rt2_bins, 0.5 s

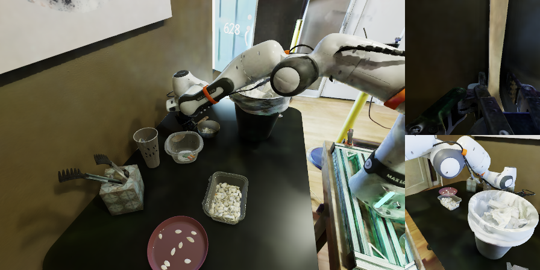R 775 -197 15, 7 -14 -99, -96 26 -10, 31. Camera 352 564 655, 32 -72 -61, -93 -38 -3

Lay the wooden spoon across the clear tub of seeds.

0 129 127 128 127 127 128 178
